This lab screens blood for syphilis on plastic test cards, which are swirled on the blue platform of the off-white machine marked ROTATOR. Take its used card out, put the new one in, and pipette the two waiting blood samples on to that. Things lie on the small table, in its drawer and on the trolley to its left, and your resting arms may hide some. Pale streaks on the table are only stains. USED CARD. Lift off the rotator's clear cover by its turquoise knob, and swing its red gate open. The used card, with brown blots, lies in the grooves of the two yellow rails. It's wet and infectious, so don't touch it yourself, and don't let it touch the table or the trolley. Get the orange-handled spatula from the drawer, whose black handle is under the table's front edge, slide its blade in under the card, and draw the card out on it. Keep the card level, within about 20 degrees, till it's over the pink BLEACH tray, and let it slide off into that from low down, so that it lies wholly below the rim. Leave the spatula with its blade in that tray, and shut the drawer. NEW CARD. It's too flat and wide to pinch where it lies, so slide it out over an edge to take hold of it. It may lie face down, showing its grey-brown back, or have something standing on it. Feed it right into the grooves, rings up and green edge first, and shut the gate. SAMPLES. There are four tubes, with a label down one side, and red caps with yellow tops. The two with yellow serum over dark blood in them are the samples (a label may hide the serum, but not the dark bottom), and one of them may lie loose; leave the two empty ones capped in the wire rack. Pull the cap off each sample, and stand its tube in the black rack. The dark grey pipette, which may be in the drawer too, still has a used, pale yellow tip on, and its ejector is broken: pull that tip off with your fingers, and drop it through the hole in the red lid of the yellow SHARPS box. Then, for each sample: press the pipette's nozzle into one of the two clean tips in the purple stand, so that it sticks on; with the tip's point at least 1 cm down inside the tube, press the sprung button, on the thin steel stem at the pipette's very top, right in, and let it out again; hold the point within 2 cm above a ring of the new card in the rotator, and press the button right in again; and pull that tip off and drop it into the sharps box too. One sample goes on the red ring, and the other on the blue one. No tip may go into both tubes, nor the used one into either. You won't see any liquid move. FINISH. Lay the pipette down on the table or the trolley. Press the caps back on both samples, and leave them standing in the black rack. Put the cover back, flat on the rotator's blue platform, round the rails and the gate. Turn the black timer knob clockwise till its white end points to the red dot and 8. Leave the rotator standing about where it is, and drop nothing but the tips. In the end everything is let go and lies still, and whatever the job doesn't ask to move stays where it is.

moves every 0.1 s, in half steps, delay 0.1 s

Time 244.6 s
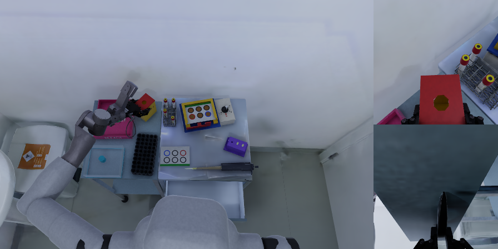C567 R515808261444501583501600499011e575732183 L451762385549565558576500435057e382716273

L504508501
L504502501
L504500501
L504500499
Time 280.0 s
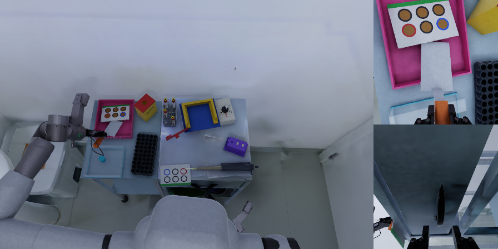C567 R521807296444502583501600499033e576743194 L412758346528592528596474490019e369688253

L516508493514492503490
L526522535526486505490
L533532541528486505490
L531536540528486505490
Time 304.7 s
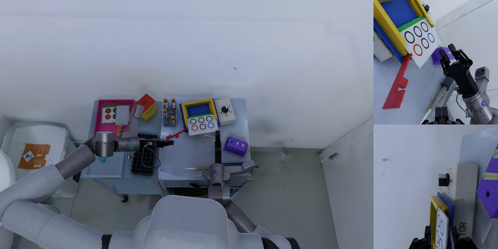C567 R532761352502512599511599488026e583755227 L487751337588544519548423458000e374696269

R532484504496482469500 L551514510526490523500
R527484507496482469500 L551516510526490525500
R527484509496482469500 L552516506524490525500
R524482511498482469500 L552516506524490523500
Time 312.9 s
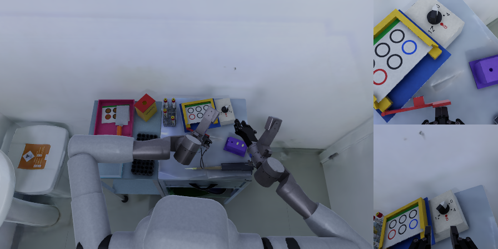C567 R552745358476540588587549501027e622719241 L519761348532582547582500443000e420696309

L516496546
L509496526
L504496521
L504496523
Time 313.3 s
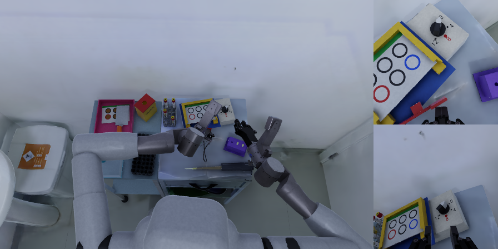C567 R552745358476540588587549501027e622719241 L521761354532582547582500443000e423695310

L503496525
L502496521
L502496513
L502496513
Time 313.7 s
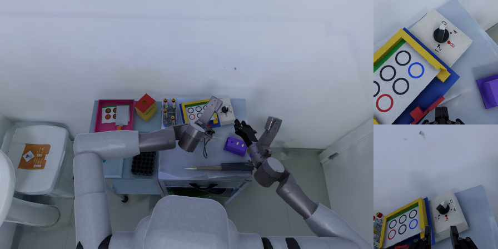C567 R552745358476540588587549501027e622719241 L522761358532582547582500443000e424695310

L501496515
L501496518e502510500
L501496516e502512500
L500500508
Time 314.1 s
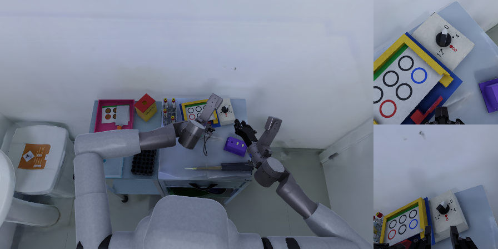C567 R552745358476540588587549501027e622719241 L522761360533582547582500443000e425696310

L497500507
L497498507
L497498507
L495498507
L495498507
L495498507
L495498507
L485474491504500499536
L476452475505502495536
L484462479503502496527
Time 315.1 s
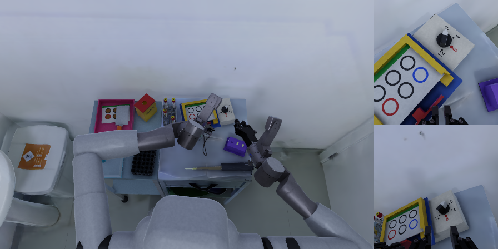C567 R552745358476540588587549501027e622719241 L520758359533581548582500443018e422696309

L471484482505504493508
L446496486510508490500
L452504485505506493500
R470502507497494493500 L455508481505504493500e439520466
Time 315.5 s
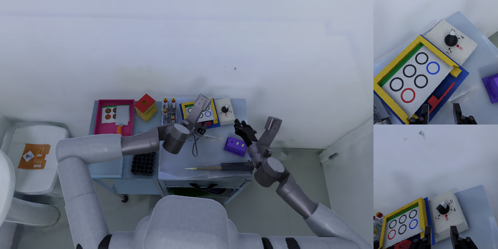C567 R552745358476540588587549501027e621720242 L512753358538576553581500441035e410695305

R442506514496488487500 L449502480508508489500e425524455
R433500520498488489500 L441504481506506491500
R433498520500488488500 L439502480508506491500
R428498517500488488500 L437500478510508488500
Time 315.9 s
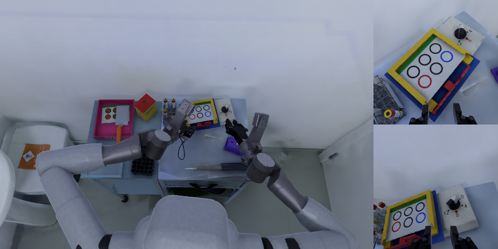C567 R542747360474545585591541507027e616728249 L501753357545569557579499438035e396698296

R428500513498488487500 L431506479508506489500
R429500511500488488500 L431504479508506489500
R431500509501488486500 L432500481510506490500
R429502507499486485500 L428500480508506489500
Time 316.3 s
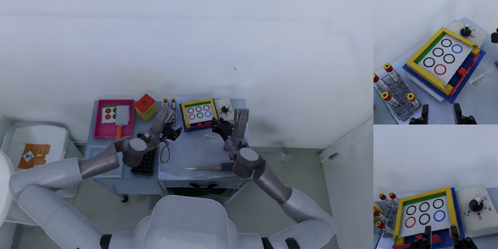C567 R528748361471549583594531514027e607736259 L487751355553559561575499434035e381698281

R454496508501492492500e464520530 L456502484503504493500
R456498506501492492500e463520525 L456500486505502493500e473502440
R444508506500490488500 L448492482510506490500e470496423
R432506505500488488500 L429494487510504488500
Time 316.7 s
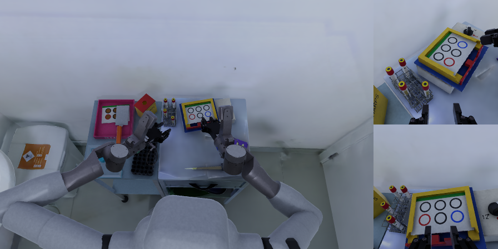C567 R517749362470551580595524521027e599739266 L475750353559551563573500432035e373697266

R455502504500492492500 L457498490505504493500
R454500506502492490500 L456500487503502494500
R444506508501490486500 L446488482510506490500
R430506505501486486500 L430492483510504490500
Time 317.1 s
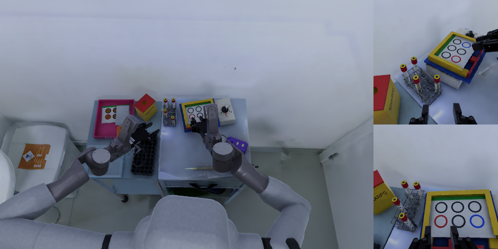C567 R507750363469554578595516527027e592741273 L465747352564542564571500429035e369694254

R456500506501492492500 L456500487503502494500
R456504504502492490500e462506519 L485504493
R448508504503490486500e455506522 L505502493
R443508501502488490500 L507502493
